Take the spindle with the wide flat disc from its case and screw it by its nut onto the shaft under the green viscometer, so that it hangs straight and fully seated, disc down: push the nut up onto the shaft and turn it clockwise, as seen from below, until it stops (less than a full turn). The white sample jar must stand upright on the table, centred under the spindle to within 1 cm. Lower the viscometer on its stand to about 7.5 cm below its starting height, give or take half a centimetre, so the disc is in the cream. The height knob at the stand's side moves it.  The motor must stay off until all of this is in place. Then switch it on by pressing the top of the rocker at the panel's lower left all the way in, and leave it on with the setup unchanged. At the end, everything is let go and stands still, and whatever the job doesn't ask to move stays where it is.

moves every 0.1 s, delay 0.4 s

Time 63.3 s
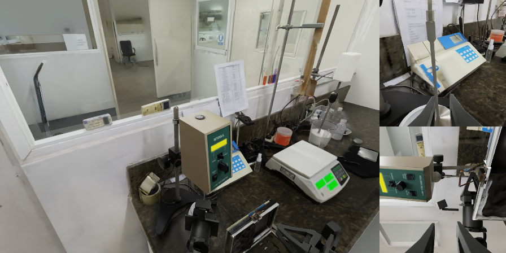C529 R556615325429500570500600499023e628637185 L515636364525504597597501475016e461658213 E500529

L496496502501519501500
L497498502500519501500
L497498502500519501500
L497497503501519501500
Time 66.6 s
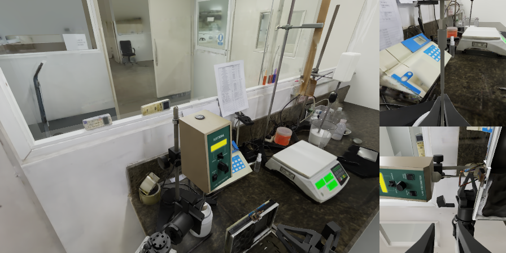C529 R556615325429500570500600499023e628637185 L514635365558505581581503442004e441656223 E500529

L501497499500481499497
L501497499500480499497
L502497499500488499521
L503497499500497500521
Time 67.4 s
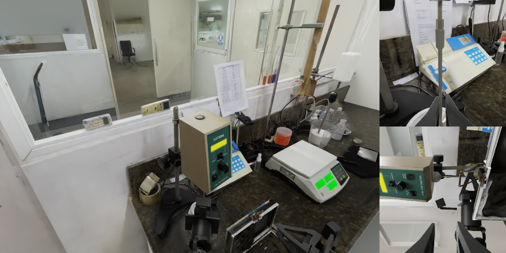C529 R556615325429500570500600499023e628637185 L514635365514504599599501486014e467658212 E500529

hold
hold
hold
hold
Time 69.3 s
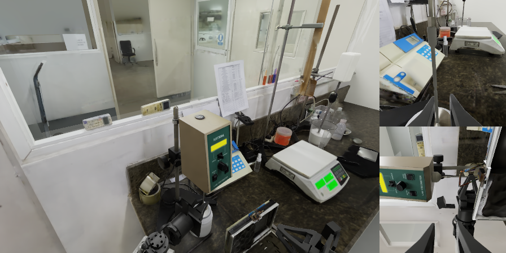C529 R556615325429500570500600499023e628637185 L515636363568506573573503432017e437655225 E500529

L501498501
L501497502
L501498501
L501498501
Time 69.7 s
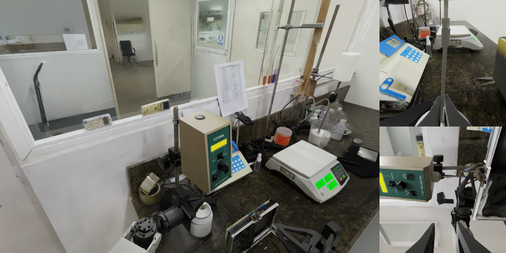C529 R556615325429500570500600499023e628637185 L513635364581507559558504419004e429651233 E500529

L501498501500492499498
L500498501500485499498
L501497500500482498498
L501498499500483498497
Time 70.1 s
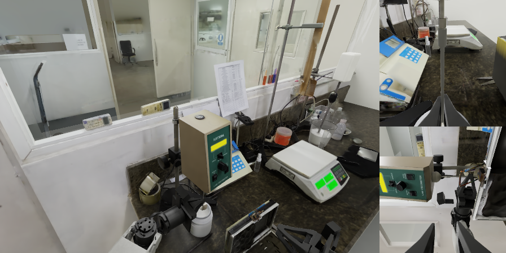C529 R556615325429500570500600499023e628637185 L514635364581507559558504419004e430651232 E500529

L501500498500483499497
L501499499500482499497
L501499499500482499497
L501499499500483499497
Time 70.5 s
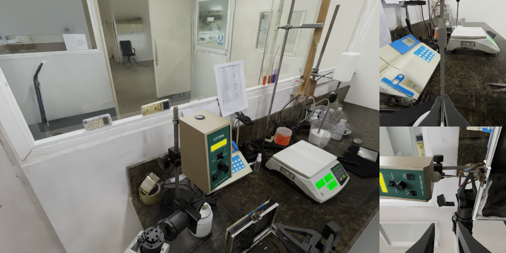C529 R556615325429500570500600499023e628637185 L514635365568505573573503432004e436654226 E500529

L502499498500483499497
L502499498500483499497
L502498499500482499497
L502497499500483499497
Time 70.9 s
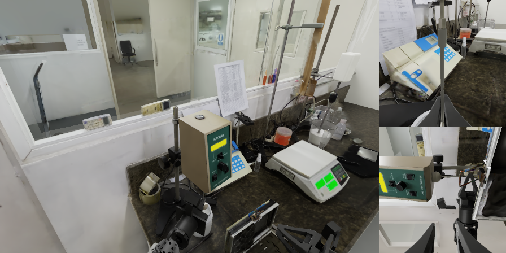C529 R556615325429500570500600499023e628637185 L513635365547504588588503453004e447657219 E500529

L502497499500490499497
L503499499
L503500499
L502500500
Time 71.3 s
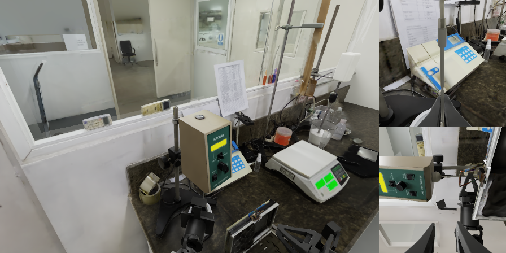C529 R556615325429500570500600499023e628637185 L513635365523504597597503477004e459658214 E500529

L502499500
L502499500
hold
hold
hold
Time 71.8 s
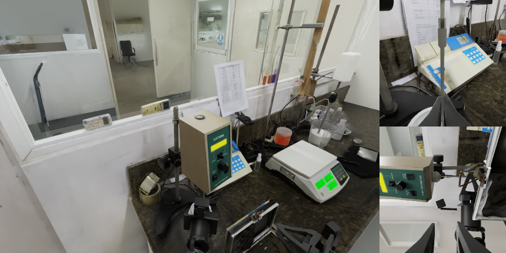C529 R556615325429500570500600499023e628637185 L513635365516504599599501484003e465658213 E500529

L500498500500500500524
L500498500500500500524
L500499500500500500518
hold
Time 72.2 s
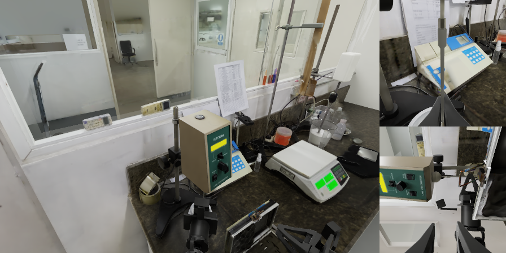C529 R556615325429500570500600499023e628637185 L513635365517504598599502483003e465658213 E500529

hold
hold
hold
R497499501504498492500 L496499483
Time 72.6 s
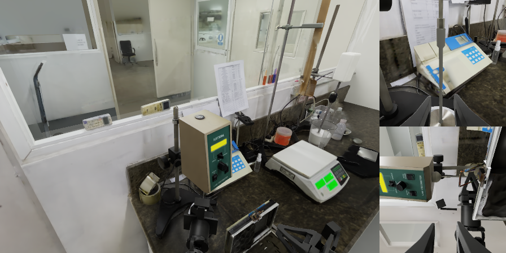C529 R556615325429500570500600499023e628637185 L513635365517504598598502483025e465658212 E500529

R493500502508497484500 L492498467
R492498503511496480496 L489498457500500500505
R490496502512495480500e511496517 L488503456499500500505
R491497502511495480495e511495517 L481495461500505500515
R490496502511495481500 L475489465500511499513
R490497502511495481500 L467482471501515499523
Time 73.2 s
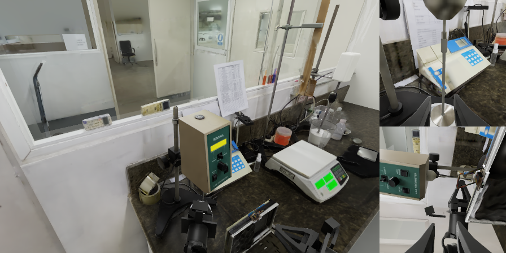C529 R556616325428506570514599506023e630636187 L511632358517502598598502483026e462658207 E500529

R495497502507497488500 L474487483501509500517
R495496501507496489500 L475484483502511500510
R493498501509496484495 L476482485500515496512
R491498502510495480495 L467481489498516495512
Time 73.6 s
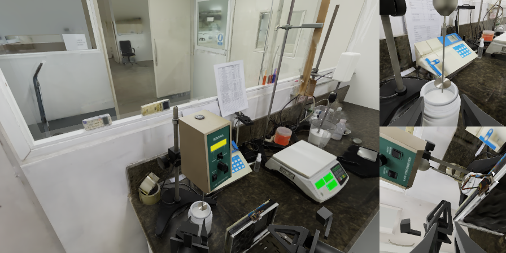C529 R552617326427516567540589522017e634634193 L505631343528504596596500472044e451656193 E500529

R491496503511495480495 L467485505493510491507
R492497504511495480500 L479489514489508486500
R492497503511495480500 L485488521488507484500
R492496503511495480500e513488523 L482488526488506484500
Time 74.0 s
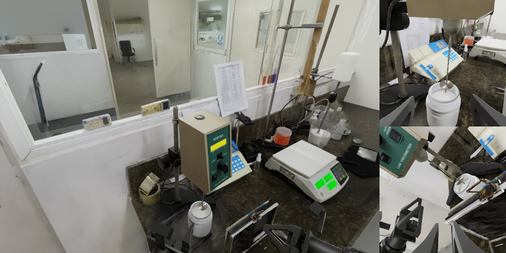C529 R549617327428523565555576534014e639631199 L493624337545501589589497455064e435652190 E500529

R493495503512495481500e513487523 L479489528487506485500
R492496503512495481500 L483488527487507484500
R493497503511496480500 L483487527488507484500
R493496504511496480500 L482487527488506484500
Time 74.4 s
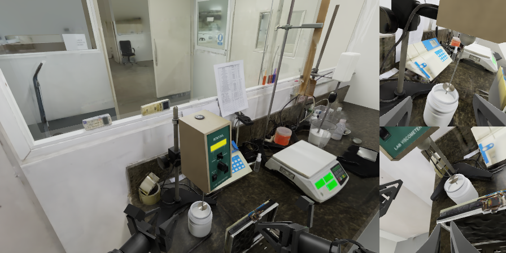C529 R546617328432534565571552548010e645627208 L484620342556504583580473447068e430652196 E500529

R490494507511495481490e510484533 L482488527487506484500
R487495509511496481490e507485536 L482488527487506484500e490494537
R481496515508497487500 L482487528488506484500e483491537
R474497519505499494500e483510537 L479489526488507486500
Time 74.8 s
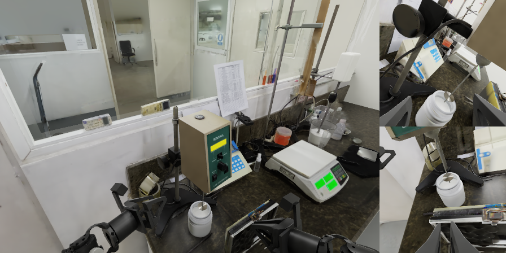C529 R542618329438542566578523558010e649623217 L476616352564505576567447447068e432654210 E500529

R466498522 L477489528488506486500
R464499524 L482487527488507483500e475484533
R477496516e481510524 L491491516493504491500e473486518
R491494507e497498512 L493496507497502498500e480490507
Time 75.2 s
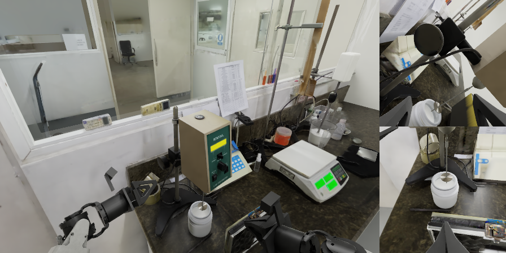C529 R536618331444547568577501564000e648622228 L469613362572503569547424454068e430653224 E500529

R503497502 L493498503
R504498502
L502500500
hold
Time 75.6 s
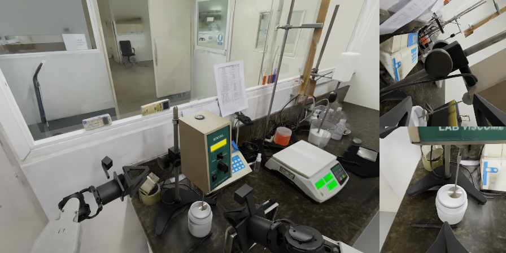C529 R525620338443546568577501564000e639629239 L464609370577499563530413462068e426650234 E500529

hold
hold
hold
hold
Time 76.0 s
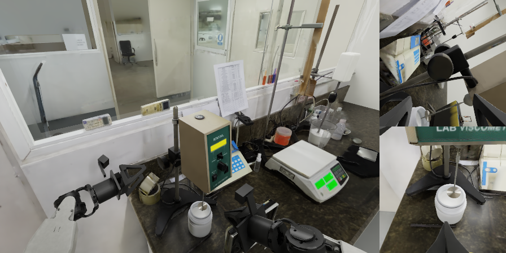C529 R526620338444547568577501563000e640628240 L462608370577499564531413462068e424649235 E500529

L510499510
L519499521
L525497526e492489523
L521491527e484486524
L511494520
L503494518
L509497513e483488511
L512499511e478485510
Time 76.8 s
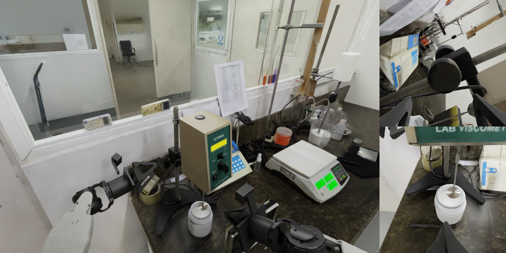C529 R526620338444546568577500563000e640627240 L473610377578499562529412462068e426648240 E500529

L505500506499500501495
L491494506500498501495
L494494503
L498497501
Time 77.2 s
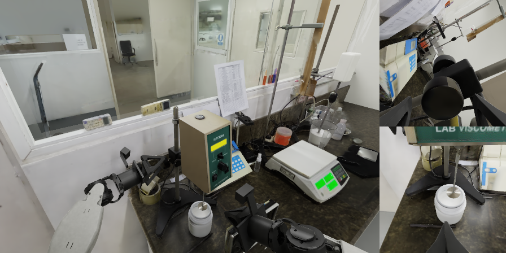C529 R526620338444546568577500563000e640627240 L478610382578498563529412462068e422645246 E500529

hold
hold
L499498500500500500495
L499498500500500500495
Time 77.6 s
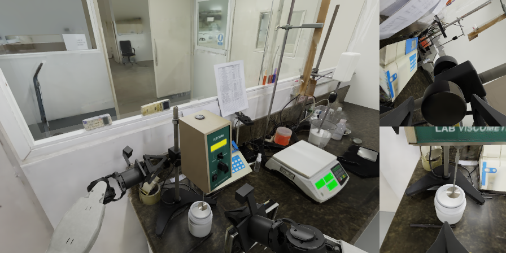C529 R526620338444546568577500563000e640627240 L478609384577499563530412462063e419643247 E500529

L500499500500500500492
L500499500500500500492
L500499500500500500492
L500499500500500500492
L500499500500500500492
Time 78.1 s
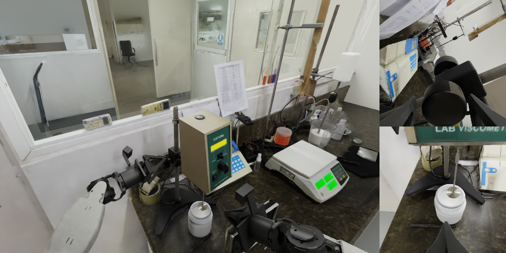C529 R526620338444546568577500563000e640627240 L477609384577499564530412463057e418643247 E500529

L499500500500499501492
L500500500500499501495
L499500501500499500495
L498500502512499510506
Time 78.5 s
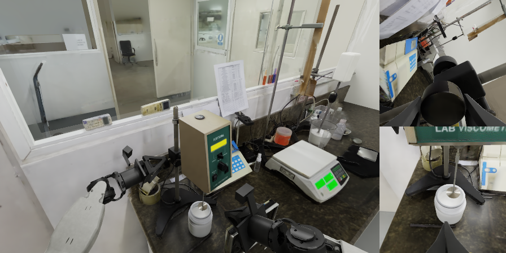C529 R526620338444546568577500563000e640627240 L477609384577499563530412462046e418643247 E500529

L499499502524500519500
L498500501528500524500e465478502
L498500501527500524500e468478503
L497499501528500524500
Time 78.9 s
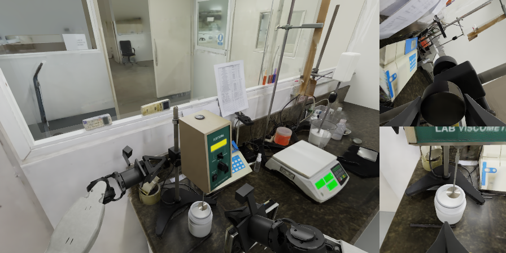C529 R526620338444546568577500563000e640627240 L477609384577499564532414460046e417642247 E500529

L497499501528500525500
L498499500528500524500
L499499500528500524500
L499499500528500524500
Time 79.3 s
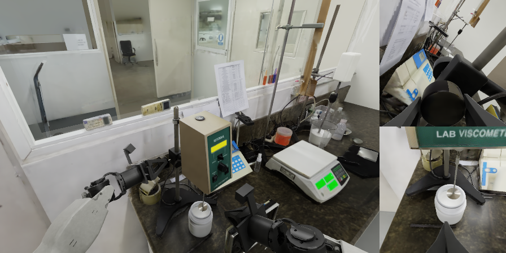C529 R526620338444546568577500563000e640627240 L478609384577499564554449433046e406636248 E500529

L499500500528500524500
L499500500527499524500
L499500500527499524500
L500499500528499524500e494493501
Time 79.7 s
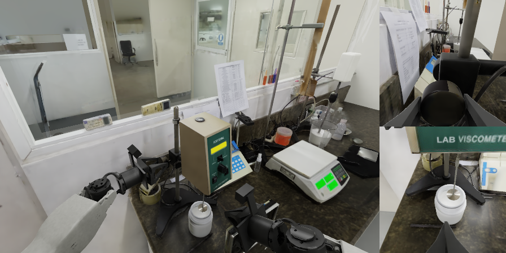C529 R526620338444546568577500563000e640627240 L478609384578499563563500422046e399630249 E500529

L500500500528500524500e495494501
L501502499527500523500
L500500500528499523500
L500501500528499523500
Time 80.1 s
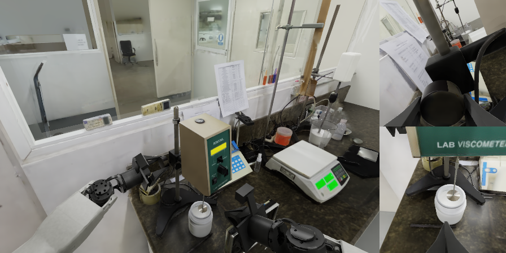C529 R526620338444546568577500563000e640627240 L478609383578499563554551433046e394625250 E500529

L500501500527499523500
L500501500527499523500
L500501500527499524500
L499502500528499524500
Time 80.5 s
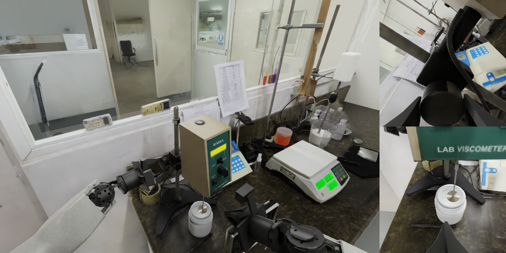C529 R526620338444546568577500563000e640627240 L479610383578499563531588463046e392623250 E500529

L500502500528499524500
L499502500527499523500
L499502501527499523500
L499500501516499514500
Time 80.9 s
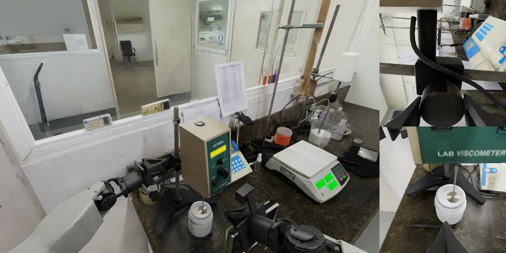C529 R526620338444546568577500563000e640627240 L480612382578500563499600502046e390621250 E500529

L498498502505499504500
L499499502500499500523
L499499501500500500523
L499499501500499500515
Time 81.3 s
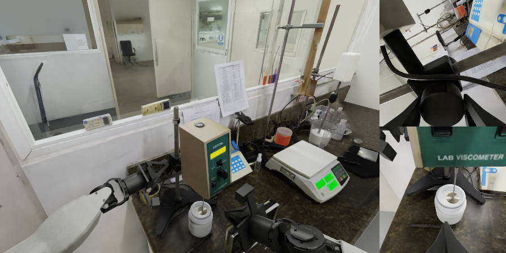C529 R526620338444546568577500563000e640627240 L480613381578500563469587538046e388618250 E500529

L499499501
hold
hold
hold
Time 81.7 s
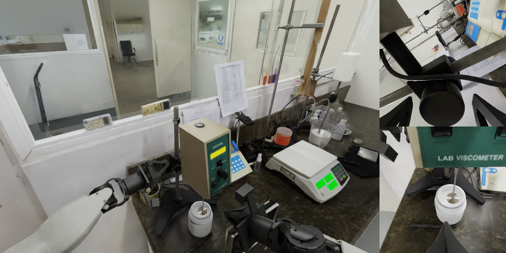C529 R526620338444546568577500563000e640627240 L480613382578500563468586540067e387618251 E500529

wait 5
L500499501486500489500
L500499500482500486500
L502497499478501481500
L504501498481501484500
L505502497477501480500
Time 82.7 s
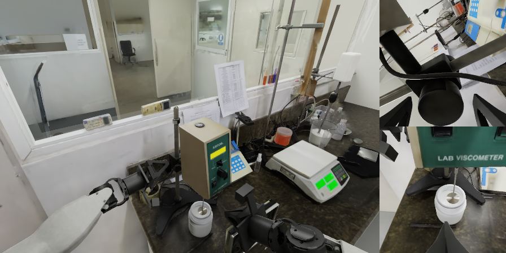C529 R526620338444546568577500563000e640627240 L479613382577501564469588536067e388618251 E500529

L504503497481501485500
L503499498478501480500
L502499499482501484500
L502497500478500480500
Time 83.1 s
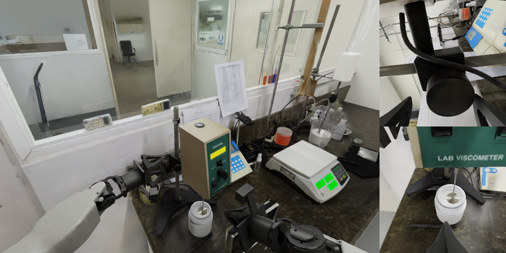C529 R526620338444546568577500563000e640627240 L478612383576501565493599508067e389620250 E500529

L502501499481500485500
L502500499477500479500
L502500499482500484500
L502499500477500479500
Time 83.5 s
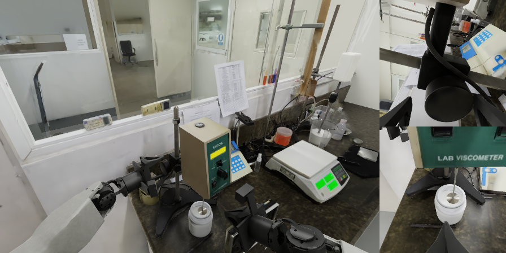C529 R526620338444546568577500563000e640627240 L479612383577501564518596478067e391622249 E500529

L502501499482500485500
L502498499474500477500
L501501500466500473500
L502498499474500478500
